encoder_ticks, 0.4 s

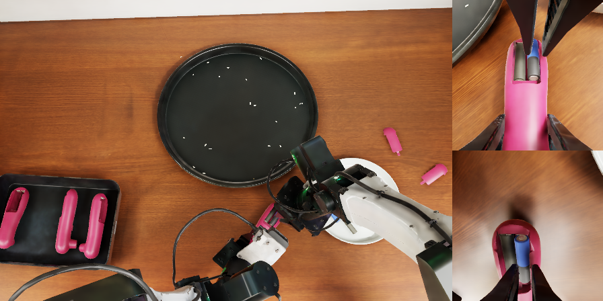R joints 28 96 48 -29 -21 70, 241 -48 40, 0 42 -91, -62 -71 -33, 11. L joints -67 92 17 29 -33 -9, 193 4 33, 70 -34 -62, -59 -76 -25, 31. Camera 29 37 925, 37 3 -93, 0 -100 -3
2367,3143,2590,1714,1805,2840,11,1284,3100,2242,2380,1677,1945,31

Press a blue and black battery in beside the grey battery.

2368,3109,2596,1686,1824,2837,10,1284,3100,2242,2380,1677,1945,18
